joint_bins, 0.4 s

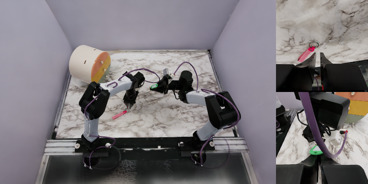R joints 18 93 39 53 -70 -1, 292 -47 190, 5 100 -1, 100 -5 -2, 2. L joints -40 112 80 -58 1 -19, 243 91 53, -1 0 -100, -35 -94 0, 12. Camera -173 44 954, 50 -1 -87, -2 -100 0

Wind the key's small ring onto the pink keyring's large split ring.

128 128 128 128 128 128 0 128 129 117 140 128 125 34
